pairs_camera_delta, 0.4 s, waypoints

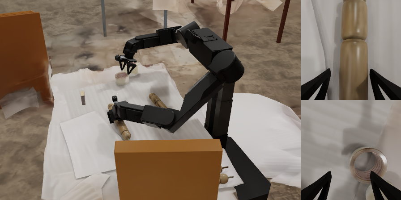R -162 -191 2284, -25 89 37, -65 -44 62, 67. L -184 112 1973, -20 44 87, 93 -21 31, 69. Camera 1239, 0 -83 -56

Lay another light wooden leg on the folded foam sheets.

R: position x=+0 y=+0 z=+0 rotation rx=+0.0 ry=+0.0 rz=+0.1 grip=+1 | L: position x=+2 y=+2 z=+1 rotation rx=+0.1 ry=+0.3 rz=-0.4 grip=-2
